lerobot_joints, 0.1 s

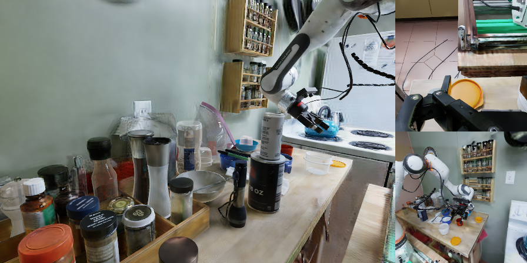R joints -20 28 -5 -108 -19 83 -18, 314 -253 141, -84 0 -54, 2 100 -2, 87. Camera 110 721 313, 68 -70 -22, -72 -70 2
{"j1.pos": -20.2, "j2.pos": 27.6, "j3.pos": -4.8, "j4.pos": -108.3, "j5.pos": -18.8, "j6.pos": 82.7, "j7.pos": -17.5, "grip.pos": 99}

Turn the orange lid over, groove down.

{"j1.pos": -21.1, "j2.pos": 35.4, "j3.pos": -5.2, "j4.pos": -104.7, "j5.pos": -19.2, "j6.pos": 86.7, "j7.pos": -19.2, "grip.pos": 100}
